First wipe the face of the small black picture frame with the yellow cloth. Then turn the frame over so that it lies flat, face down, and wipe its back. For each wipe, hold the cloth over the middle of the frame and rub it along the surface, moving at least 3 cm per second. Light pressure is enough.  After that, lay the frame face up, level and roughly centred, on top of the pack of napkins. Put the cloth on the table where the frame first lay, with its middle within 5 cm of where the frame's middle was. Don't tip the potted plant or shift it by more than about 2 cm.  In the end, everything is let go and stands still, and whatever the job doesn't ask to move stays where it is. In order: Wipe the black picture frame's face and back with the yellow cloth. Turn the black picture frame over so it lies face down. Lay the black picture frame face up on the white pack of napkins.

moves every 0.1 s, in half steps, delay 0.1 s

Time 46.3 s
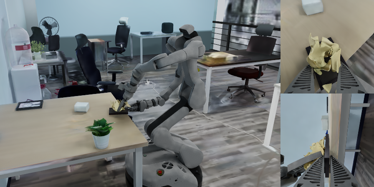C519 R471705729415501447501600500015e600646796 L457700718459590514533501594080e531575644 E500533

L481500476
L466498482
L460498486
L468496501
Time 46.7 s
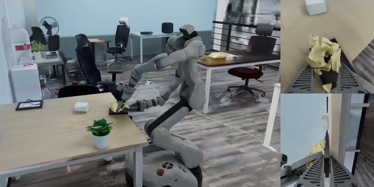C519 R471705729415501447501600500015e600646796 L453701715459590514532500595080e531575644 E500533

L475494510
L495494521
L512494526
L531496521
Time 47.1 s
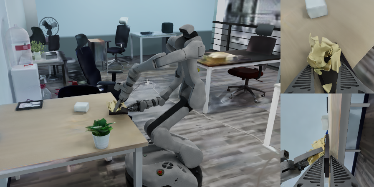C519 R471705729415501447501600500015e600646796 L449700716459590513533501595080e529575647 E500533

L541498517
L535502502e513512475
L529504489e513512475
L513504481
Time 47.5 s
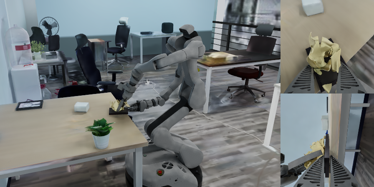C519 R471705729415501447501600500015e600646796 L456700718459590513533501594080e530576645 E500533

L498502476
L480500480
L465500479
L461498490
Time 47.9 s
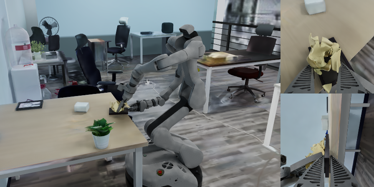C519 R471705729415501447501600500015e600646796 L455701715459590514533500595080e531576643 E500533

L468494501
L482494504
L494494511
L501494515
